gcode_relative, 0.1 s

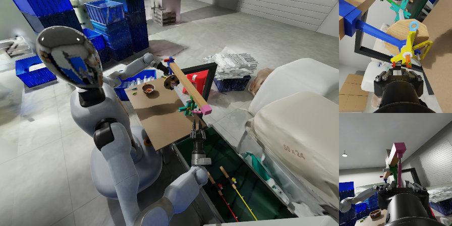R 452 -245 668, 47 80 37, 88 -40 -26, 28. L 625 270 608, 52 -78 -36, -50 7 -86, 28. Camera 75 -585 1304, 32 57 -76, 87 -49 0

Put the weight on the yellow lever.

T1 G91 G1 X0.0 Y0.0 Z0.0 A0.0 B0.0 C0.0 S28.2
T2 G91 G1 X-0.6 Y0.0 Z-1.3 A0.0 B0.0 C0.0 S0.0
